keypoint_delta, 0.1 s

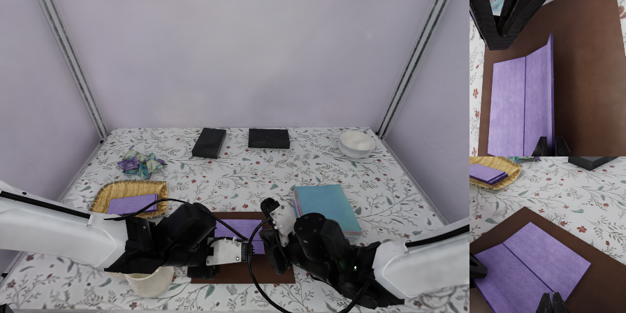R 63 516 323, -58 48 66, 76 3 65, 0. L -29 544 295, 56 74 36, -3 46 -89, 5. Camera 578, -1 64 77, 100 1 0

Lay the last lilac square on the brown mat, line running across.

R499502498501502499501502499 L500499501500508481502494512
